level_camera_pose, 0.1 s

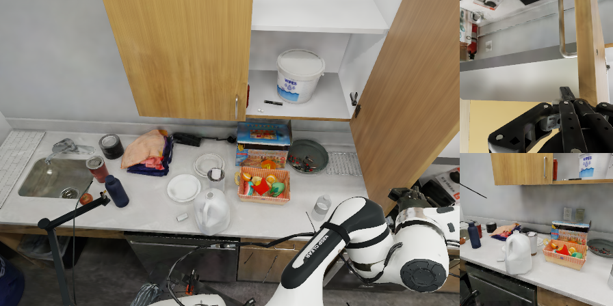R 498 683 428, 47 43 77, -85 -1 52, 0. Camera 1374, 0 77 63, 100 0 0
R625671357547543577415499552000

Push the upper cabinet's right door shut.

R616670358547542577415499552000
